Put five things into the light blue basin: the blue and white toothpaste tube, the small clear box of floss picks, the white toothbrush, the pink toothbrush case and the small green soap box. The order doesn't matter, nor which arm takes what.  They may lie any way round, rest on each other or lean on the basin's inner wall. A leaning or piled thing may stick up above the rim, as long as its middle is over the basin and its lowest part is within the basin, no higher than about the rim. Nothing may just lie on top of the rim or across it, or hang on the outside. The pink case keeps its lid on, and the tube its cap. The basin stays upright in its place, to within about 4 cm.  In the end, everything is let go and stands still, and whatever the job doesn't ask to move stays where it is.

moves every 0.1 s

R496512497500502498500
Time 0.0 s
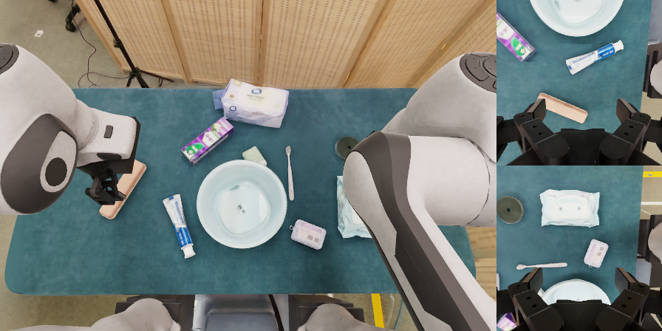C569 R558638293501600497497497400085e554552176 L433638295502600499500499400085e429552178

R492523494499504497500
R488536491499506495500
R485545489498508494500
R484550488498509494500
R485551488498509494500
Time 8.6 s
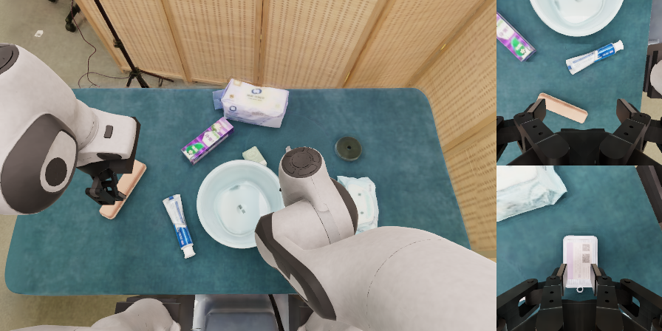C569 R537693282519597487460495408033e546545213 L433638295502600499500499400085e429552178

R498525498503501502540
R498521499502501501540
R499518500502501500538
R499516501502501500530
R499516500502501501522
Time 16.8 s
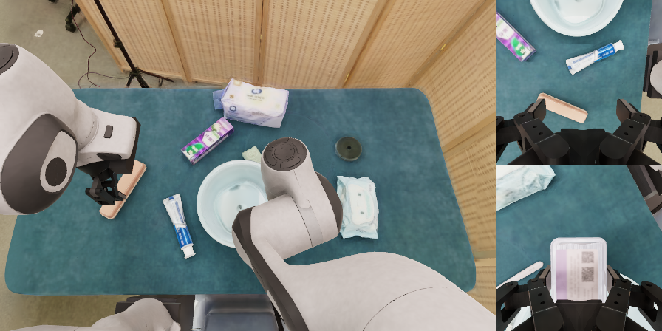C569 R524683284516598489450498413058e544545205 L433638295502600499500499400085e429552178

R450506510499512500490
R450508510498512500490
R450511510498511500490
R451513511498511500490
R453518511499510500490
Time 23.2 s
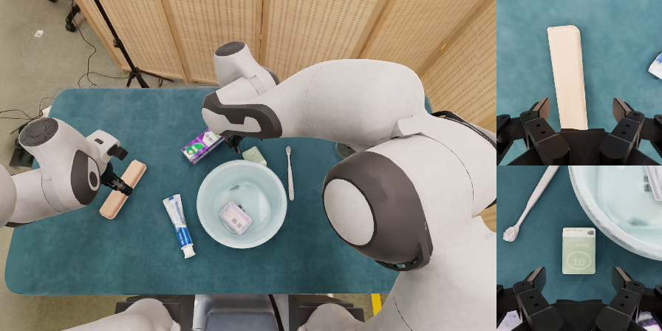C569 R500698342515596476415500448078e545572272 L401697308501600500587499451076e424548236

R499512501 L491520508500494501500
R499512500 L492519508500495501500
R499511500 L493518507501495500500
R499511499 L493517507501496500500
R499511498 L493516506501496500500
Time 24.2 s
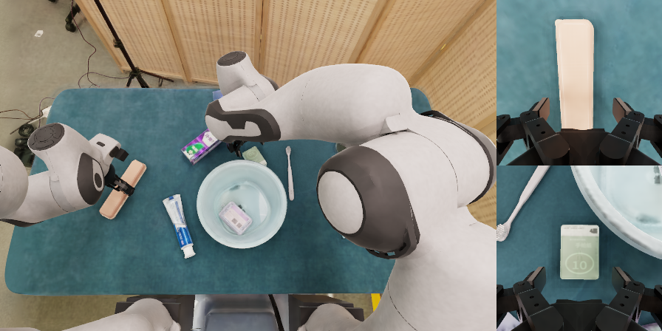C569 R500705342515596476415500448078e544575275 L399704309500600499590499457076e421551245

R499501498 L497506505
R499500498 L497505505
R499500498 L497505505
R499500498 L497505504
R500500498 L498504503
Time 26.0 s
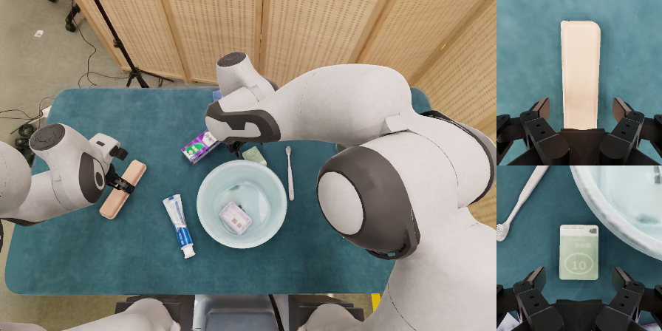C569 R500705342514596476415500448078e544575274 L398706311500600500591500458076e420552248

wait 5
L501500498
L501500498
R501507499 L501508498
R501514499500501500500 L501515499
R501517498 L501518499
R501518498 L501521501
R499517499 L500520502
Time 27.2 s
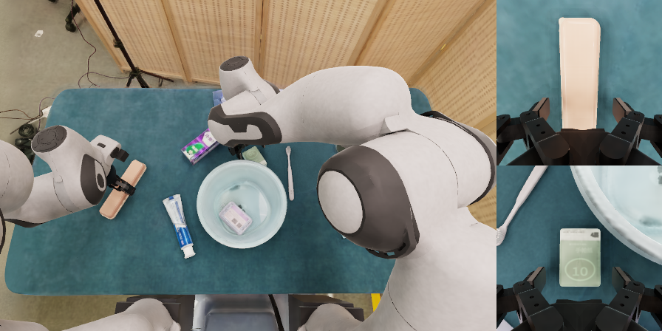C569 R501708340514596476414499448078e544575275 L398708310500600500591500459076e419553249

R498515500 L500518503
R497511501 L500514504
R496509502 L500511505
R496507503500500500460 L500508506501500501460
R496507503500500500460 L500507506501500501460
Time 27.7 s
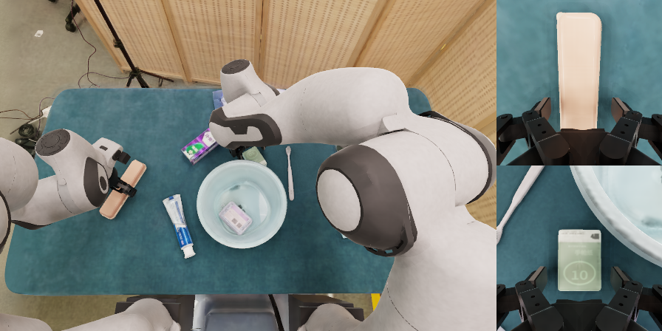C569 R502709340514596476414499448071e544576275 L398710309500600500591500459068e419554251

R497507503500500500460 L500507505500500500460
R497507503500500500460 L501506504500500500460
R497506503500500500460 L501504503500500500460
R497505504500500499460 L502503502500500500460
R498505503500500499460 L502502502500500500460
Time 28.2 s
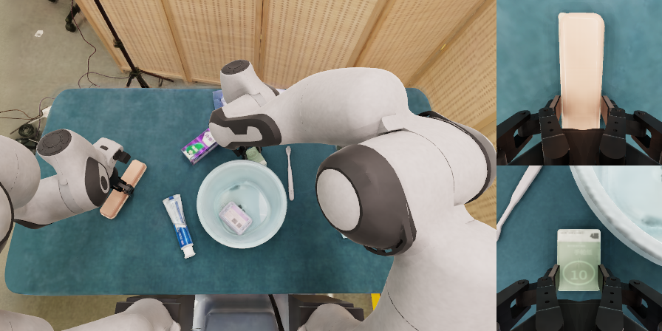C569 R501710340513596476414499448042e544576275 L398711310500600500591500459047e418555252

R498505503500500499460 L502502502500500500460
R498505503500500499460 L502502502
R498505503 L501503501
R499505502 L501502501
R499505502 L501502501
R499505502 L501502501
R500505502 L501502500
R500505502 L501502500
R500498507 L501492500
R500492512 L501482500
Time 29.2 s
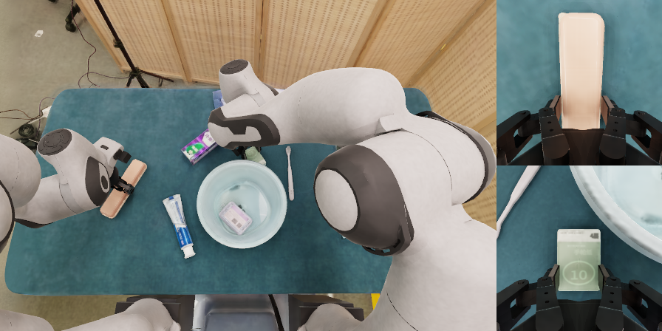C569 R501710341513596476414499448042e544576275 L398711311500600500591500459047e419554252

R499478518 L501463500
R500464522 L501443499
R497447521 L500430496
R494435518 L499424493
R493439509 L499440490
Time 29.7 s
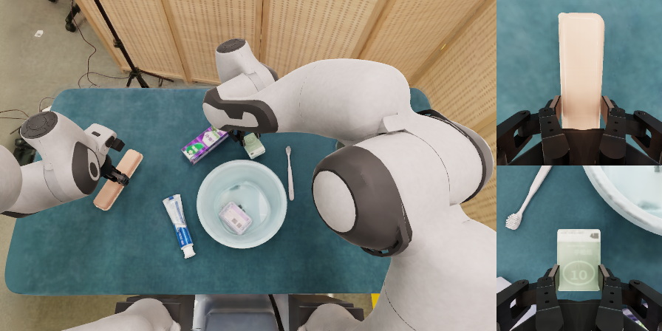C569 R499699349514596478413501450042e543576275 L398697314501600501591500459047e422550242

R494449501 L499460486
R496462495497498501490 L499478484
R498473492497498501490 L500490482497500501490
R500478492497498501490 L500494482497500501490
R501479492497498501490 L499493484497500501490
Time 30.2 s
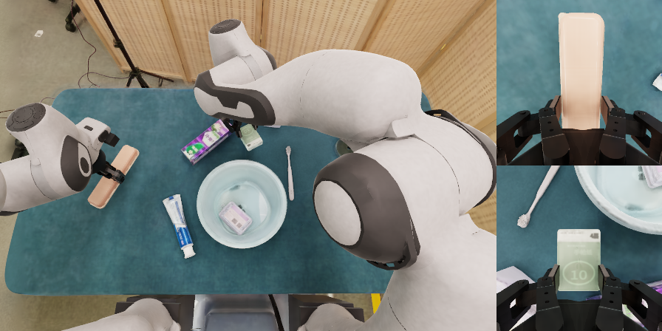C569 R497689350514597478413501450042e542573272 L399691313501600501591499459047e424547234

R501478492497498501490 L499492488
R500477493497498501490 L499491492
R500477493497498501490 L500493496
R500480493497498501490 L500496498
R501483493497498501490
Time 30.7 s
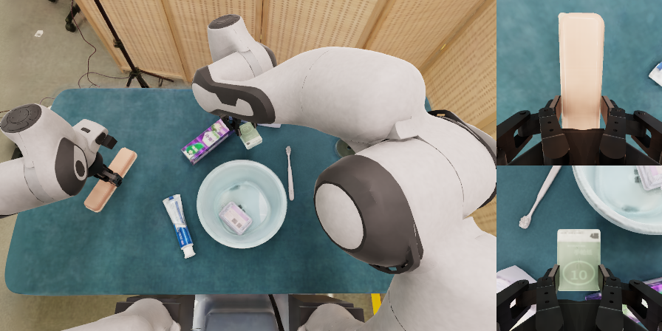C569 R497687350514597478413501451042e542572271 L398688310500600500591500459047e425546231

R502485492497498501490
R502486492497497500490 L500503501
R502487494498498500490 L500503502
R501491496 L500503502
R501495498 L499503502
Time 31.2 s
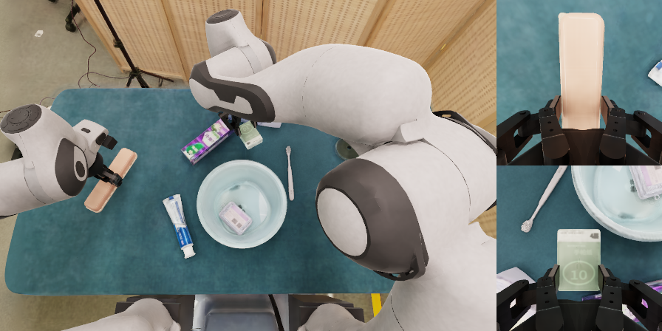C569 R496683349514596476414500449042e542571270 L399688310500600500591500459047e425546230

R502500499 L499503502
R502503499 L499502502
R502503499 L499502502
R500503499 L499501503
R499503499 L499501503
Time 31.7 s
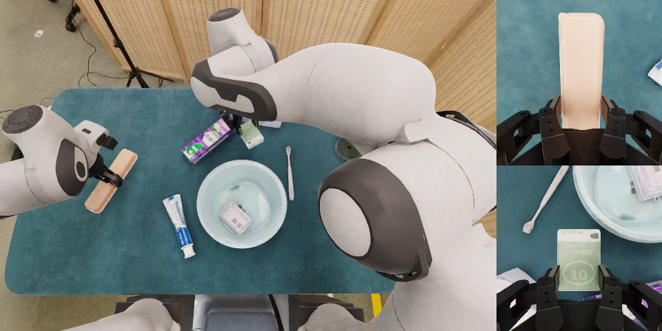C569 R497682349514596476414500449042e543570270 L399689310500600499591499459047e425546231

R499503499 L499500503
R499503500 L499500503
R499502501 L499500503
R499502501
R499501502
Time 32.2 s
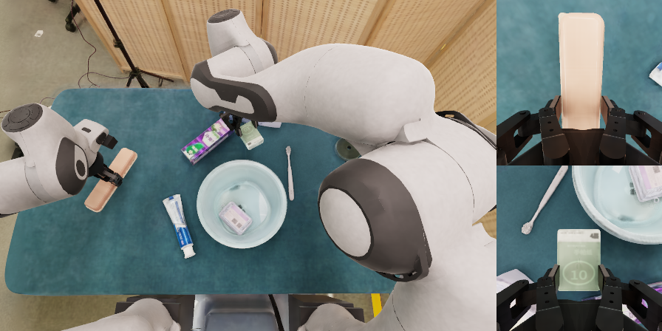C569 R497683348514596475414500449042e543570270 L398689311500600500591500459047e424546231

R499501502
R499501502
R499501502
R499501502
R499501502
R499500502
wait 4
R500492495500494500490
R500484490500488500490
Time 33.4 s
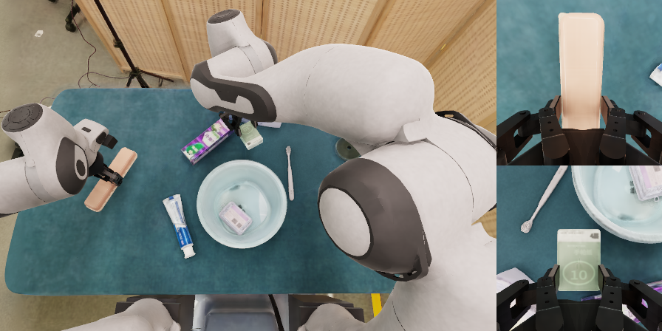C569 R496683348514596476415499447042e543570269 L398689311500600500591500459047e424546231

R501481482500481500490
R504480476500476499490
R508482470501473498490
R511486468501472498490
R512490468501471498490
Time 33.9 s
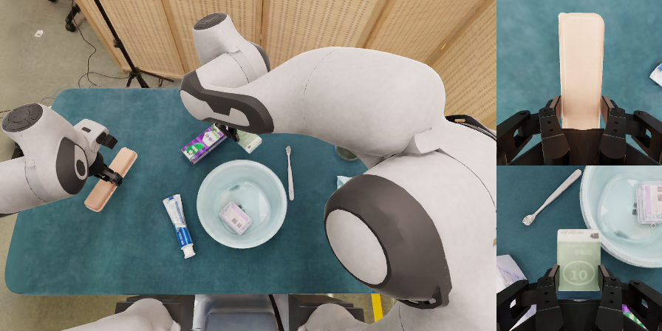C569 R494678342518596480433497426042e542565264 L398689311500600500591500459047e424546231

R513492468501471498490
R513494469502471498490
R512495469502471498490
R512496469502471498490
R513496469502471498490
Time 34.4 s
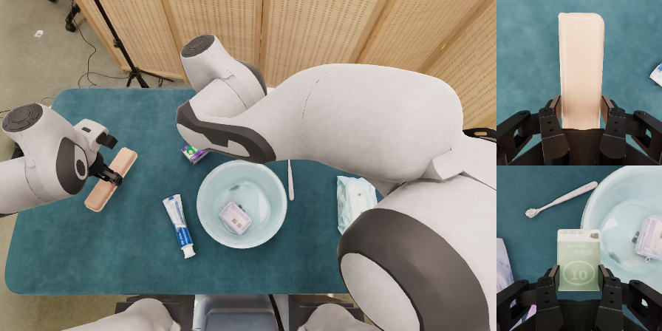C569 R494678332524596488461498408042e543559256 L398689311500600500591500459047e424546231

R513497469502471498490
R514498469502471498490
R514499470501471498490
R514500470501471498490
R513501471502471498490
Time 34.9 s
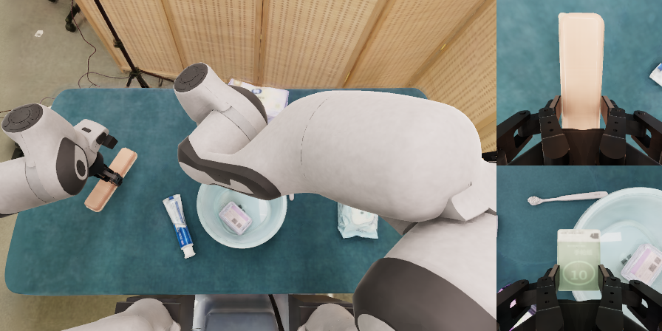C569 R494679323526597496494498400042e543554248 L398689311500600500591500459047e424546231

R513501471502471498490
R513503471502471498490
R513503471502472498490
R514505472502472498490
R514507472502471498490
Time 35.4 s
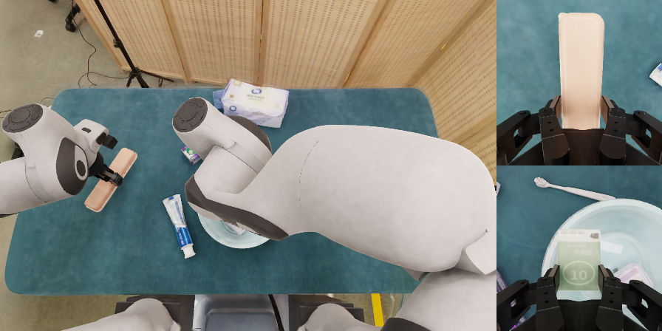C569 R494682314525597505527498404042e543550240 L398689311500600500591500459047e424546231

R514510472502471498490
R513512472502471498490
R513518472502472498490
R512524473502473498490
R512530479502479498490
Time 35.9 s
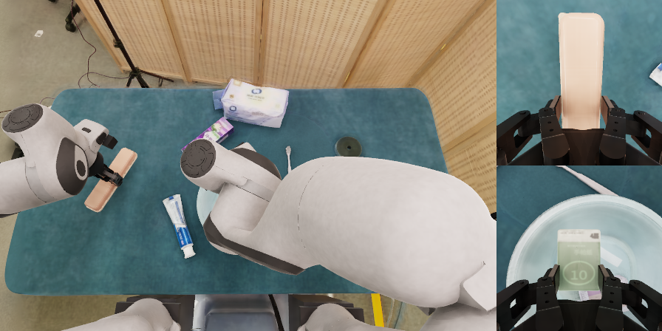C569 R495690305521597515558500418042e543549236 L398689311500600500591500459047e424546231

R511532485501486498490
R508530492500492499490
R506528497500496499490
R505526499
R503522500
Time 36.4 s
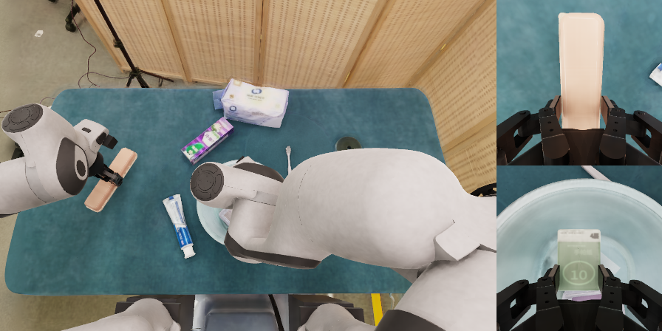C569 R497699301521596518566500425042e543551242 L398689311500600500591500459047e424546231

R501519501
R500515503
R500511504
R500510504
R500510504
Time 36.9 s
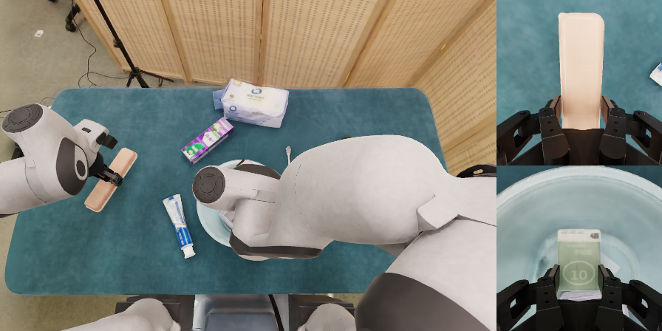C569 R497703301521596517566499425042e542553247 L398689311500600500591500459047e424546231

R501511503
R501511503
R501509503500500500520
R501506503500500500520
R501504503501500500520
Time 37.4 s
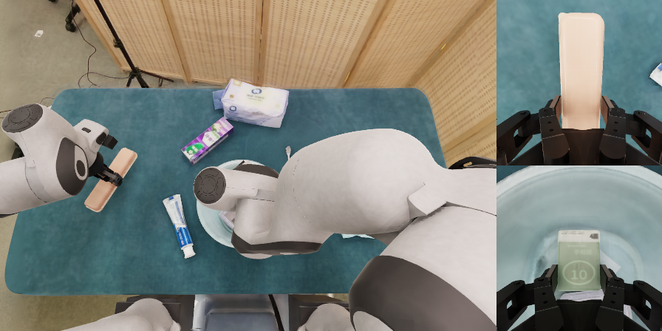C569 R497706301520596517566499425052e542555249 L398689311500600500591500459047e424546231

R502502503501500499515
R502502503501500499506
R502502502
R501502502
hold
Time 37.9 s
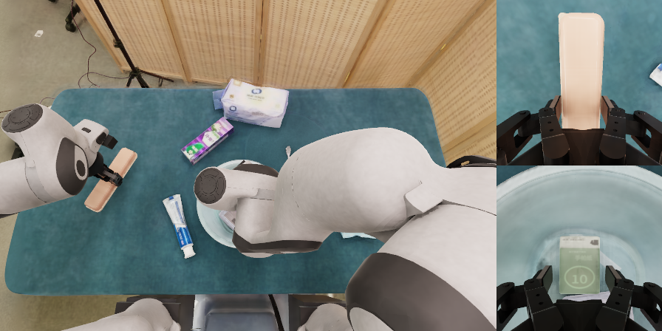C569 R497706302521596518566499425063e542555250 L398689311500600500591500459047e424546231

hold
hold
hold
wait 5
R501484499 L510492498
R501469499 L519484496
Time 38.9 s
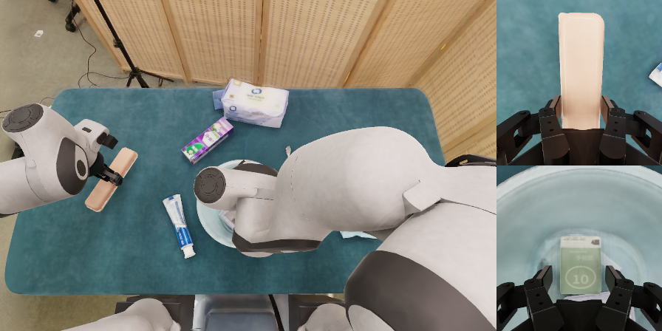C569 R497706302521596517565500424063e542555249 L399689311500600500591500459047e425546231

R511458500499495501522 L528482494
R523451500499490501522 L535482491
R533454498499488500519 L534485489
R544460496498484501511 L537488488
R548466494498481503500 L540490487
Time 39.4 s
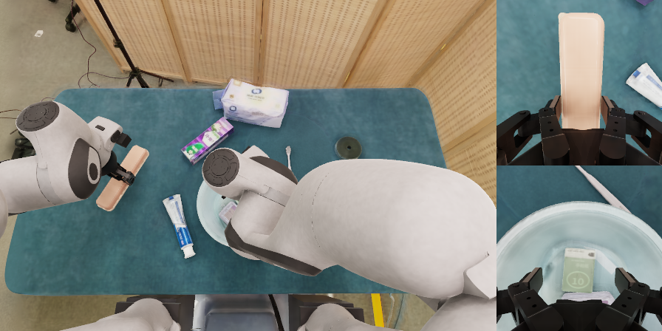C569 R502692304516597515573499432085e544548235 L410684310500600501591501459047e428545224

R540476493498485503500 L532493489
R543479494499484503500 L535493489
R545480495498482503500 L537494488
R536485496499485502500 L529495490
R539484497498484502500 L533495489
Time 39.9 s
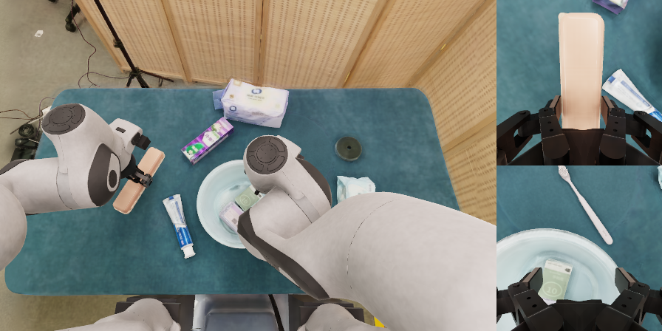C569 R515685305511599513584498446085e547545221 L422683308500600502591501458047e431544219

R539484496498481503500 L536495488
R544483495496479504500 L542495488
R548482495495478503500 L547496487
R549483494495477503500 L548496487
R548483493494477502500 L548497486
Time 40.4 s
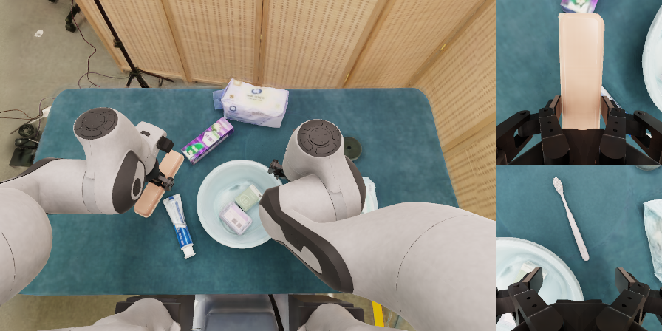C569 R532680307505599509595499468085e551544215 L437682305500600502591500459047e434544216

R546485492494477503500 L547497486
R544486492493477503500 L546498487
R543486494493476503500 L546499487
R541486496493476502500 L545499487
R527488497495483502500 L546500488
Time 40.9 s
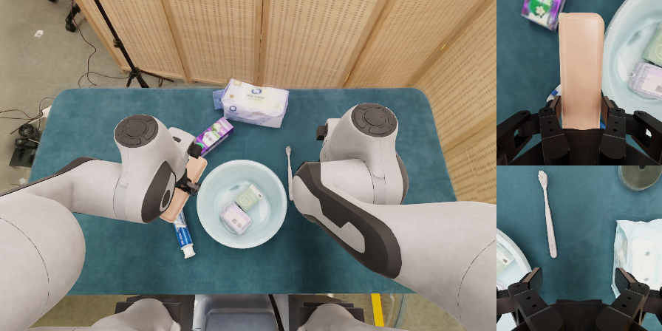C569 R549677307502600502600498494085e555544212 L454682302500600501591500459047e436544214

R514492497497489502500 L546501489
R505495496498494501500 L547501491
R501496495499496501500 L548502492
R501497496499497501500 L550504494
R501497496499497501500 L551507495
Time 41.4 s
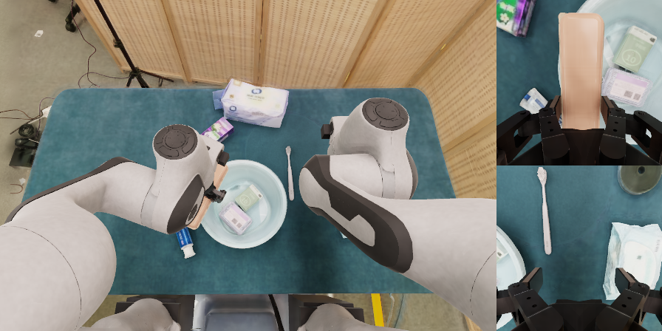C569 R552676307501600500600499500085e556544211 L470682298499600502591501459047e438545214

R501496496 L551510495
R500497498 L552512496
R500497499 L551515497
L550518497
L541526499
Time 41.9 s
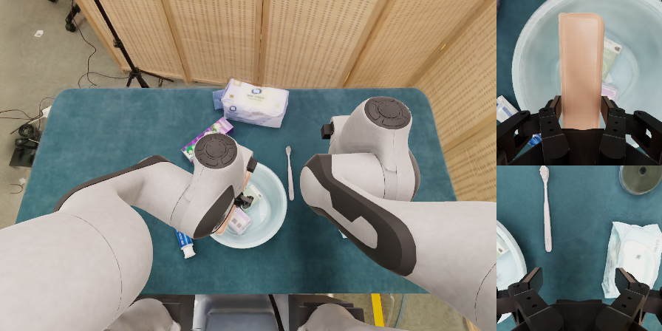C569 R552675306501600500600499502085e556544210 L486685295500600501591500459047e441545220

L531531501
L522530503
L514530504
L510526505
L507523506
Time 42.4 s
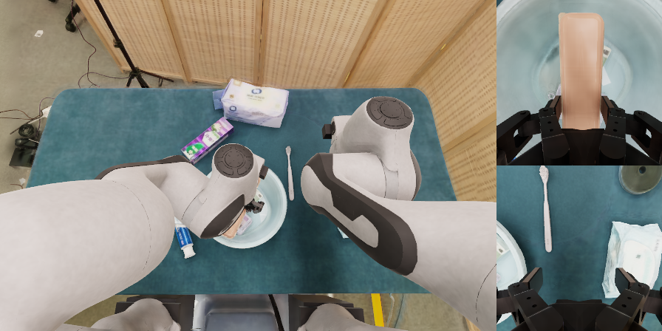C569 R552675306500600500600500502085e556544210 L492694293500600501591500459047e443547232

L505520506
L504518506
L504513506
L505513506
L505513506
